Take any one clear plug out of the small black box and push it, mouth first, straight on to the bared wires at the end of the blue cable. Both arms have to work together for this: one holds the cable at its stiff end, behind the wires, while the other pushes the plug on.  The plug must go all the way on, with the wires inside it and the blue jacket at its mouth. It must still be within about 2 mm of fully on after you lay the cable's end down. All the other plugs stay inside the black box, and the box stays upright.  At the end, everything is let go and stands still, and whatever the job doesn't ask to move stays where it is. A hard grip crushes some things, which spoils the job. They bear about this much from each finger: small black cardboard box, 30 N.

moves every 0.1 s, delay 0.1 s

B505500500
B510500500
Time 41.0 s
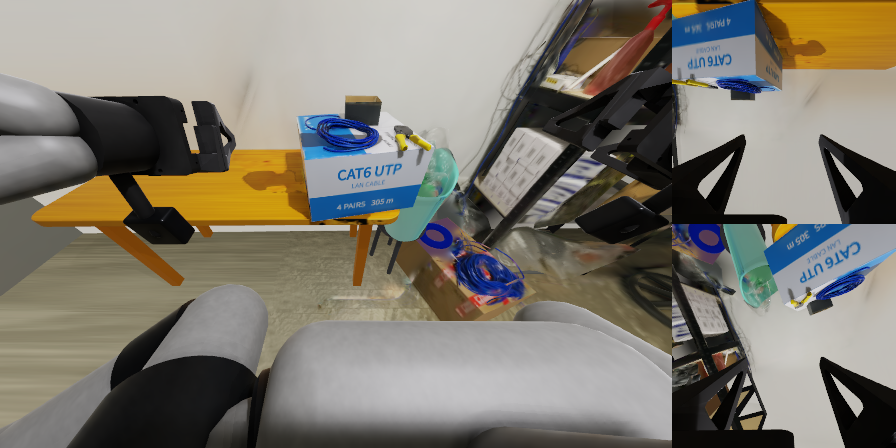C545 R580525317497537593407464511090e612570225 L451526317501537593400501501089e414566234

B515500501
B518500501
B518500501
B518500500
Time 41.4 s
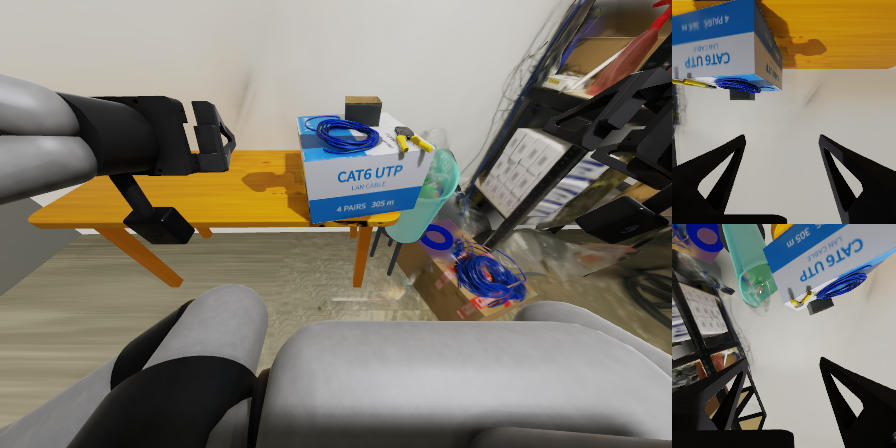C544 R582525317498537593407464512090e613570224 L453526318502537593400501502089e415566235

B518500501
B519501501
B519501501
B519501501
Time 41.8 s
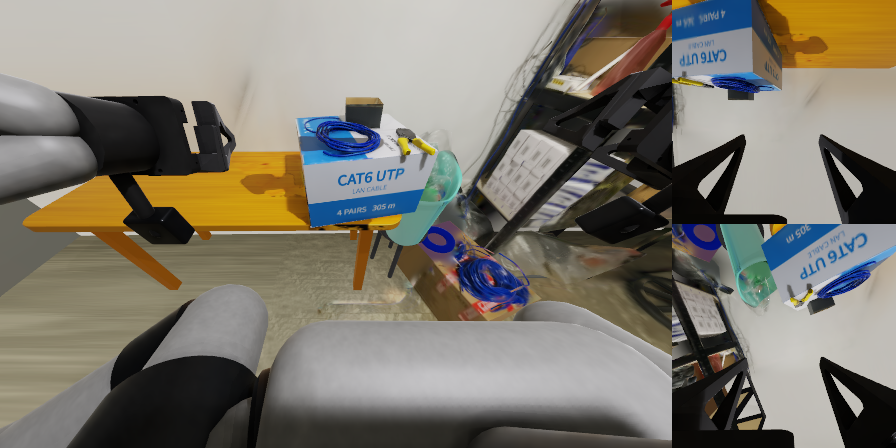C545 R581526316498537593407464512090e612571224 L453527317501537593400501501089e415567234

B519501501
B519501501
B519501501
B519501501
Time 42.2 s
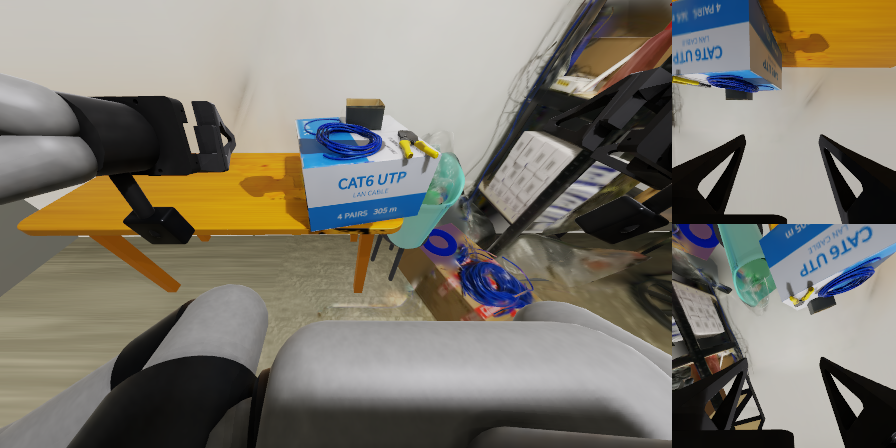C545 R581526317498537593407464513090e611571224 L452526319502537593400501502089e413567236

B518501501
B518501500
B518501501
B519501501
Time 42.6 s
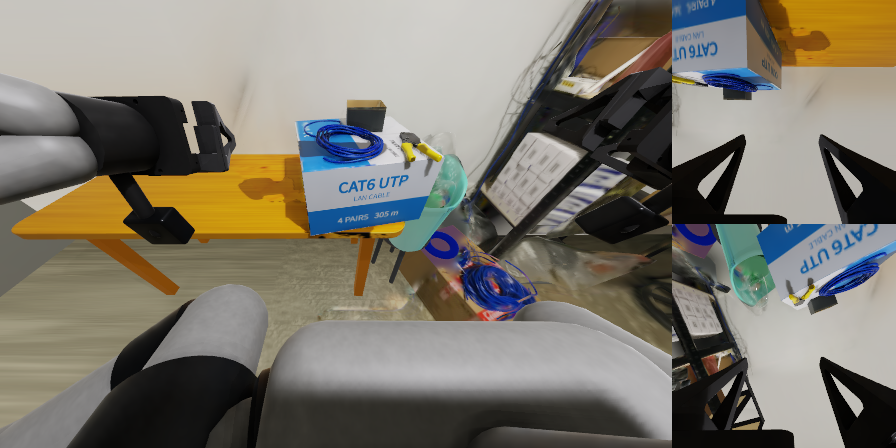C546 R582525316498537593407464512090e613570224 L453526318502537593400501502089e415566235

B519501501
B519501501
B519501501
B519501501
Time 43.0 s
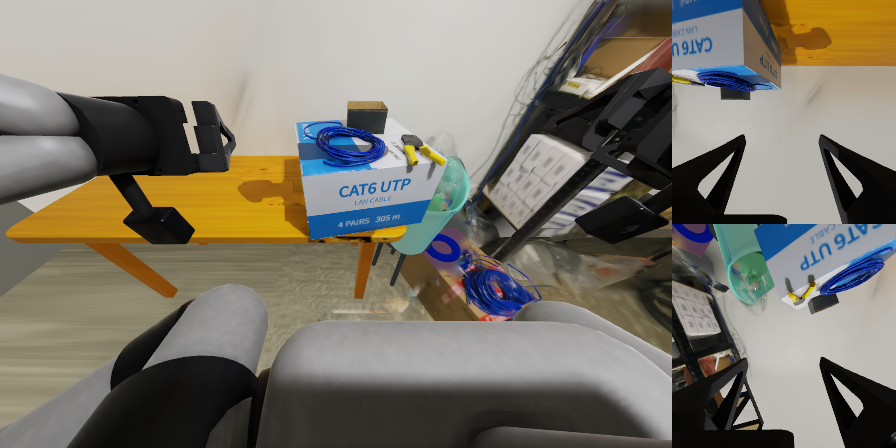C545 R583526320498537593407464512090e614571228 L455527322501537593400501501089e417567238

B519501501
B519501501
B518501501
B518501501
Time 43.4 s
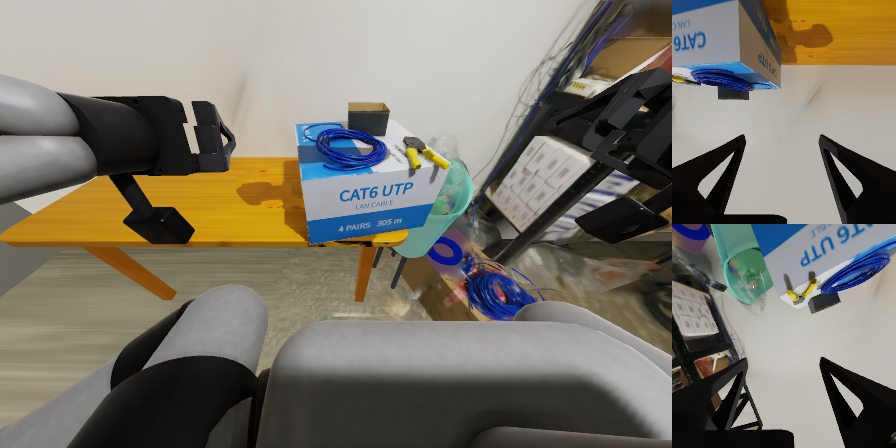C544 R583522321498537593407464513090e614567228 L454523323502537593400501502089e416563239

B518501501
B519501501
B519501501
B519501501
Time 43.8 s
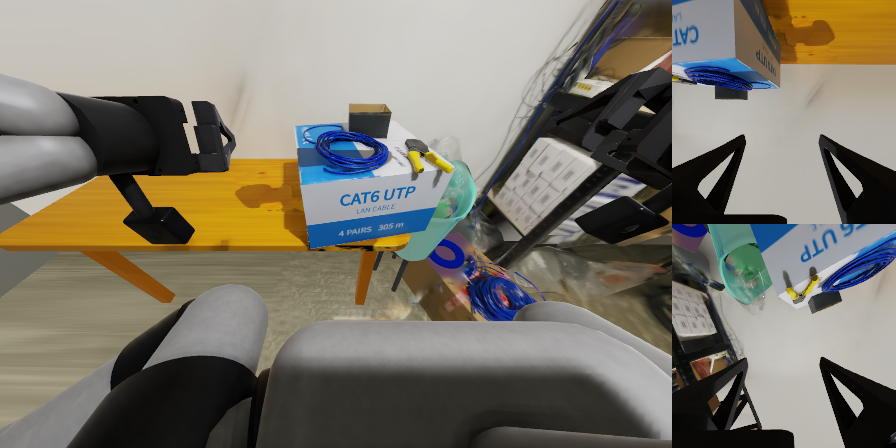C545 R579527320497537593407464512090e611572228 L451528321501537593400501501089e413568237

B519501501
B518501500
B518501501
B518501501
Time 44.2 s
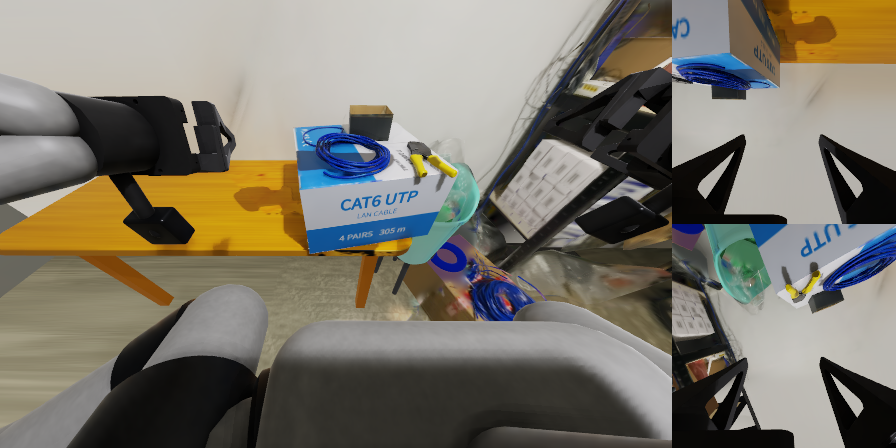C545 R586524317497537593407464511090e618569225 L457524317501537593400501500089e420565233

B519501501
B519501501
B519501501
B519501501
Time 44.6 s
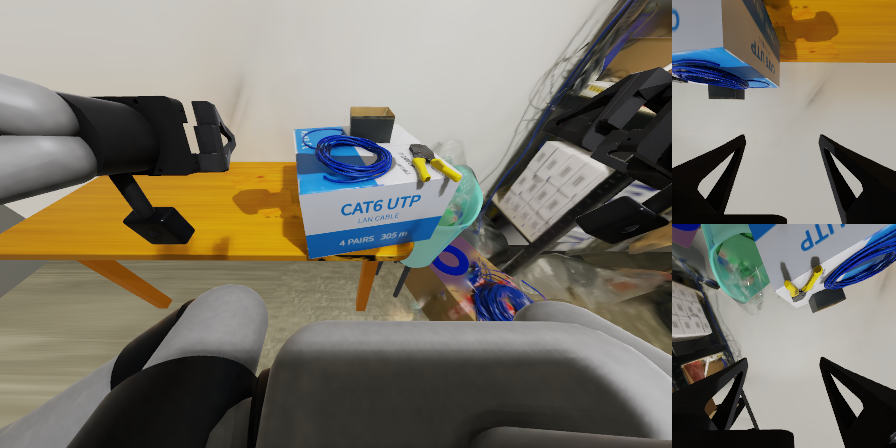C546 R581525316497537593407464512090e612570224 L452525317501537593400501501089e414566233

B519501501
B519501501
B519501501
B518501501
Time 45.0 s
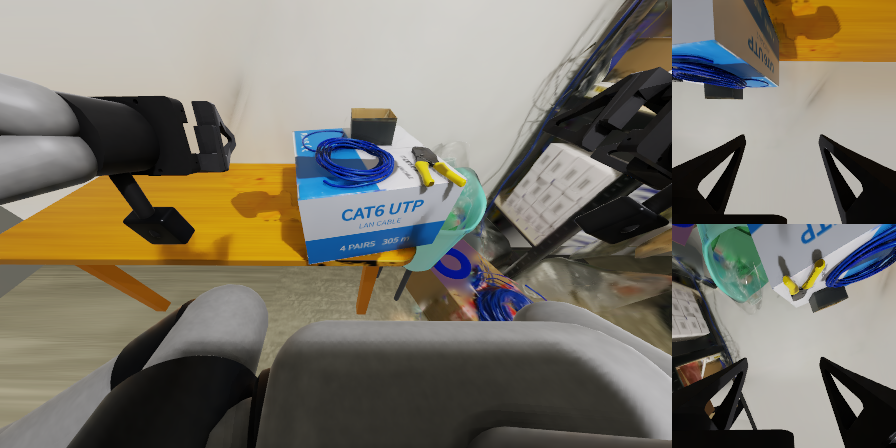C545 R579526316498537593407464512090e610571224 L451526318501537593400501501089e413567234

B518501501
B518501500
B519501501
B519501501
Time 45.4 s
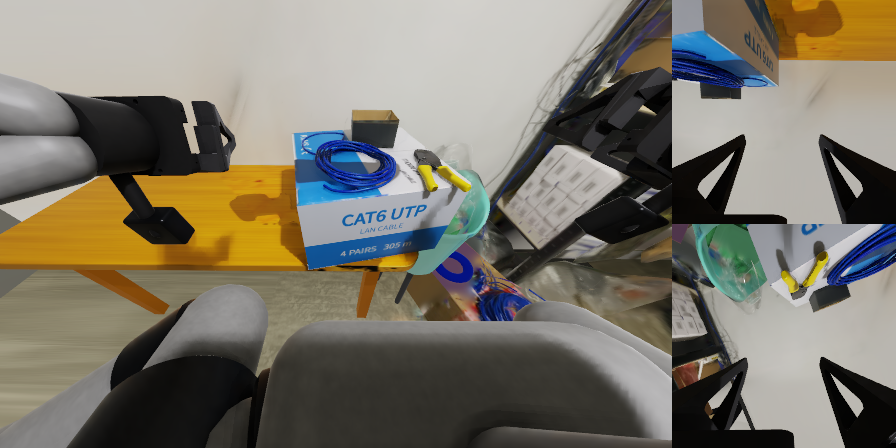C545 R583526316498537593407464512090e614571224 L454527318502537593400501502089e416567235

B519501501
B519501501
B519501501
B519501501
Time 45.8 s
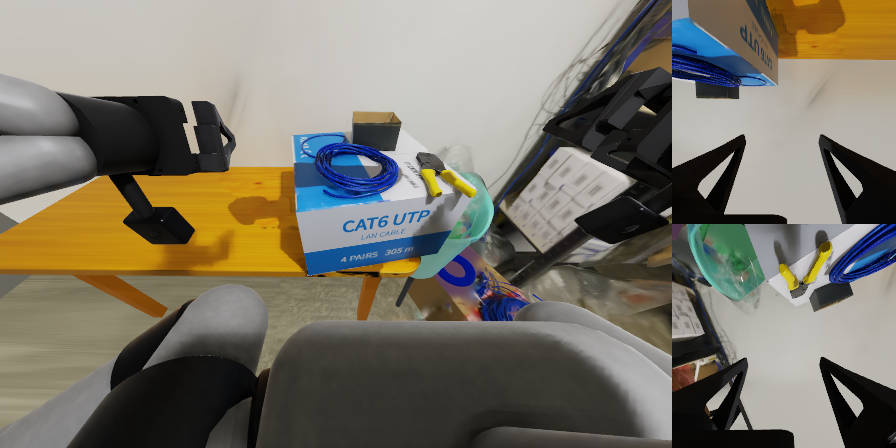C546 R579526317497537593407464511090e611571225 L451526317501537593400501501089e413567233

B519501501
B518501501
B518501501
B518501501
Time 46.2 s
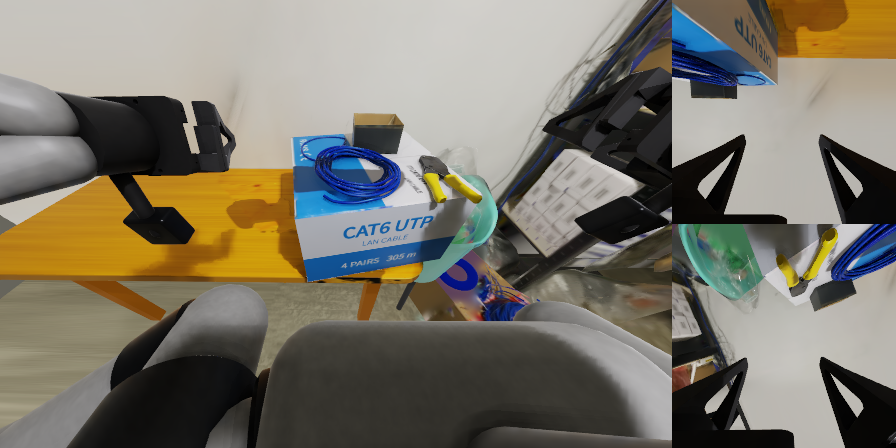C545 R585529317498537593407464512090e616574224 L457529318501537593400501501089e419570234

B519501500
B519501501
B519501501
B519501501
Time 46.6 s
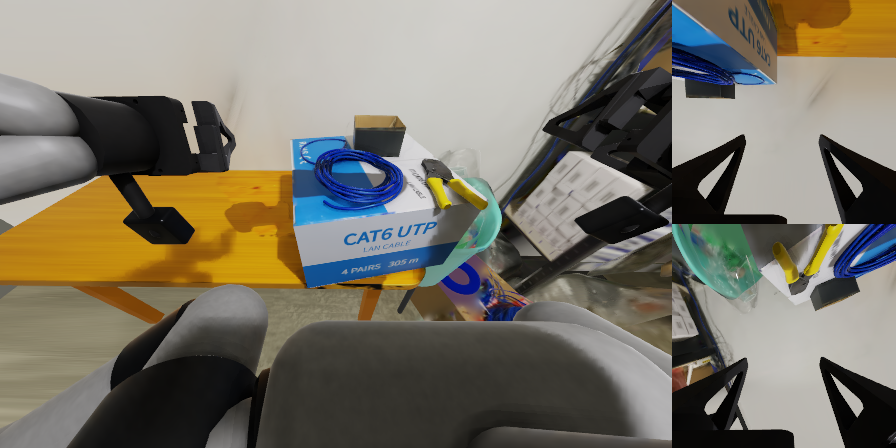C545 R581524318497537593407464512090e612569226 L452524319501537593400501501089e414564236

B519501501
B519501501
B519501501
B518501501
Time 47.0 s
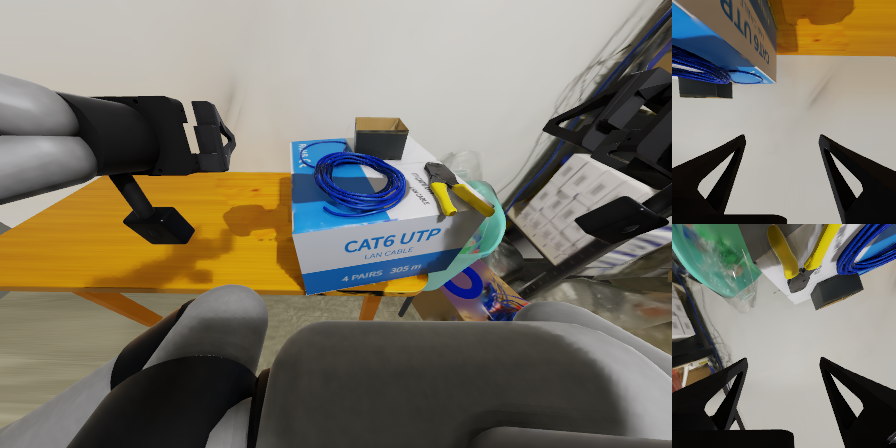C545 R583527317497537593407464512090e614572225 L454527318501537593400501501089e416568234

B518501501
B518501501
B519501501
B519501500
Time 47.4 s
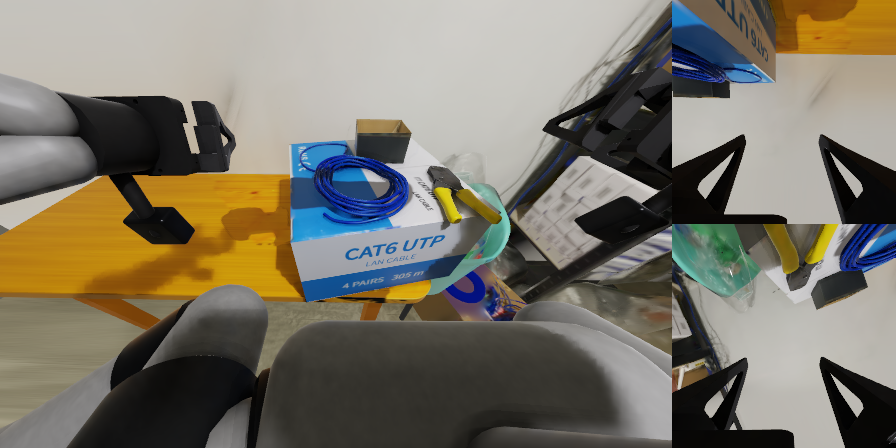C544 R583525317498537593407464513090e613570224 L454525319502537593400501502089e415566236

B519501501
B519501501
B519501501
B519501501
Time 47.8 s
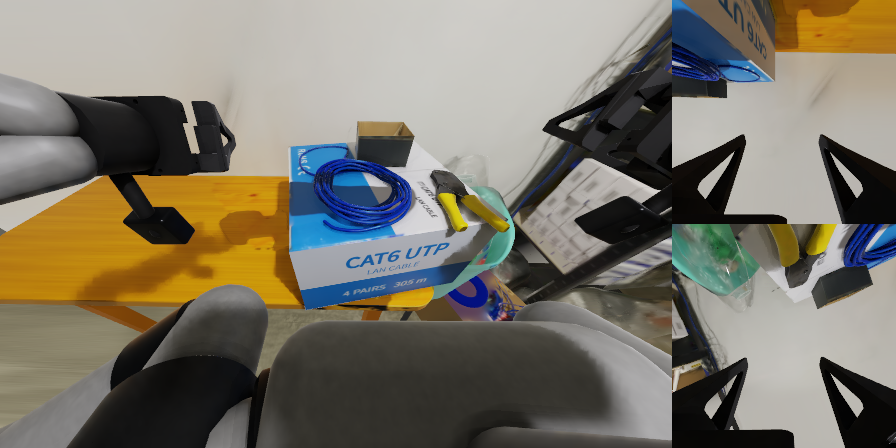C545 R584529316498537593407464513090e614574224 L455529318502537593400501502089e416569235

B519501501
B519501501
B518501501
B518501501
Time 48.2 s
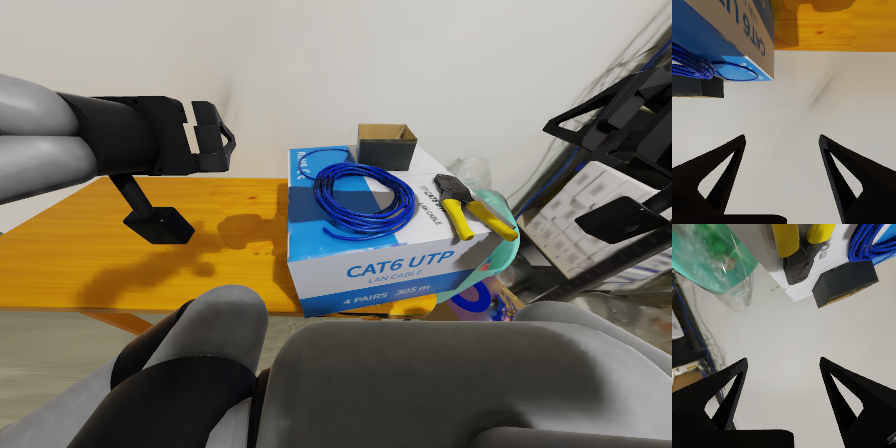C545 R580527321497537593407464511090e612572229 L451527321501537593400501500089e414568237

B518501501
B519501501
B519501500
B514500500
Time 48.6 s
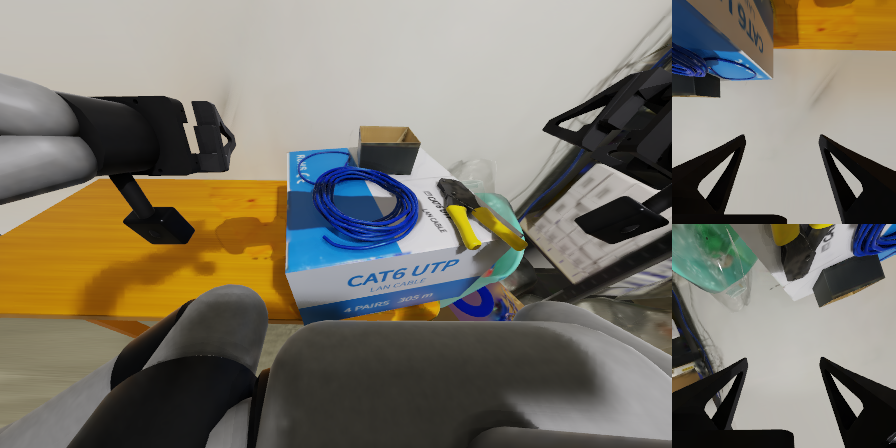C545 R582526318498537593407464512090e613571226 L453527319501537593400501501089e415567236

B509500500
hold
hold
hold
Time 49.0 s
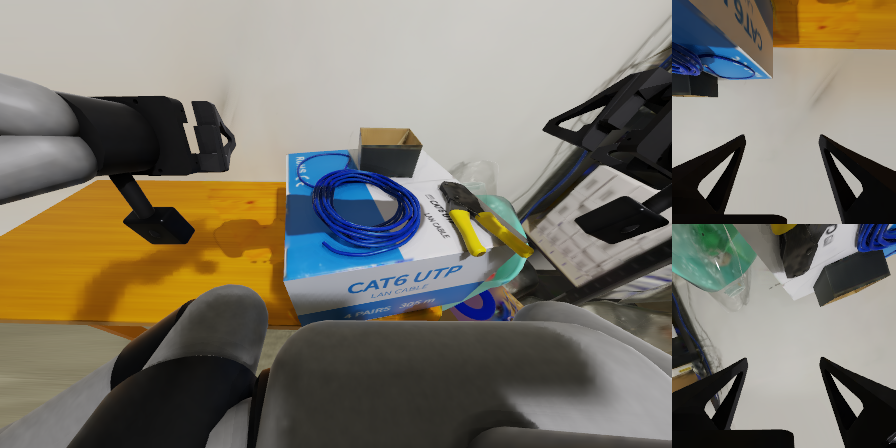C545 R579520320496537593407464511090e611565228 L450521319500537593400501500089e413560235

hold
R494501506495505503460 L505503506495502500460
R488503512490509507460 L510506512490504499460
R481505515487510507460 L513508515488504499460
R481506515486510506470e515470527 L513508514488504499466
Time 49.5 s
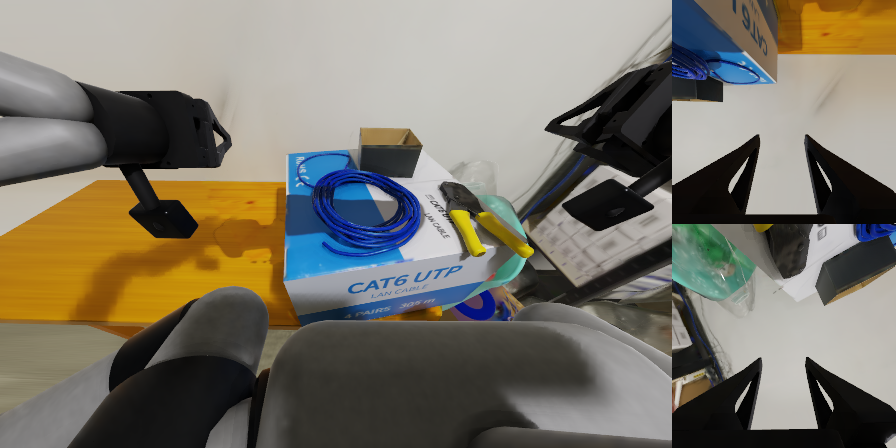C545 R577520323502545589412458523046e614560231 L453522322504544589400501503046e411556237

R481504515487510506486e514467529 L513508514488504500482
R481502515488510506500 L512507515488504500495
R480503515487510506500 L513507515488505499500
R481504515487510507500 L512507515488504499500
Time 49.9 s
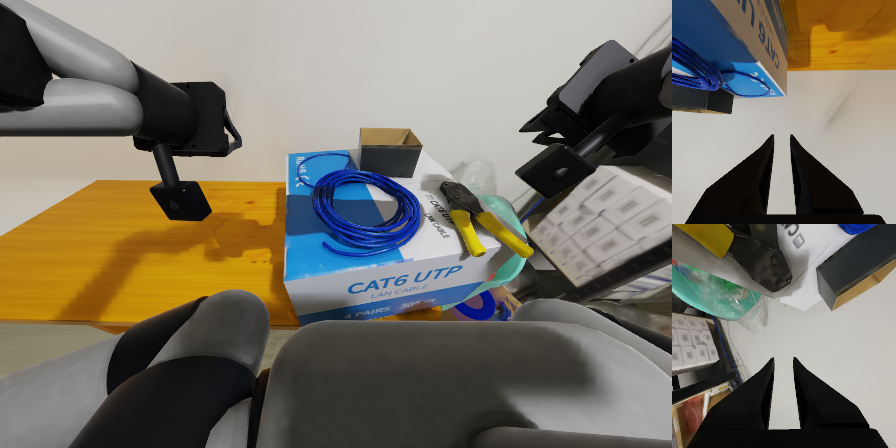C545 R570522329510561578422455545023e619546241 L458524327510558581401504510019e408545244

R482502514487510507500 L512507514488504499500
R483502514487510507500 L513507514488504500500
R482502515487510507500 L513507514488504500500
R482502515487511507500 L513506514488504500500
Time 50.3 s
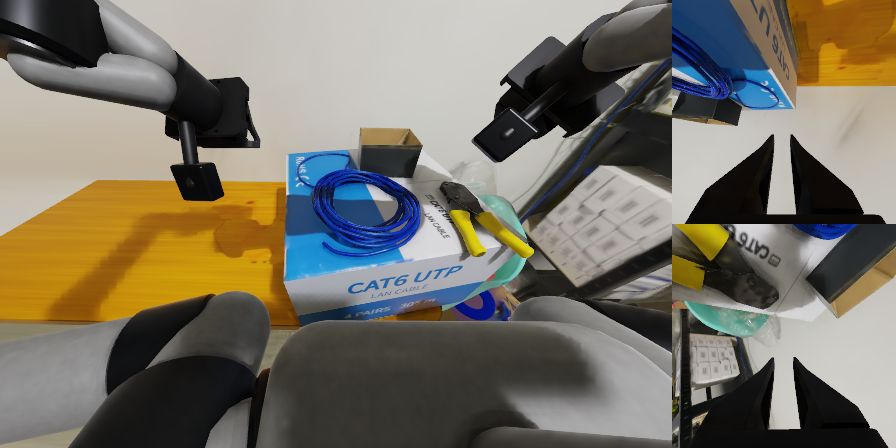C545 R563524335512577563436457564023e619531253 L463528333516571568401508515019e407536251

R483498513489511507500 L513505514489505500500
R481496512490510506500 L513505514489505500500
R482499514488511507500 L515506513488505499500
R483502515488511507500 L515505513488505499500
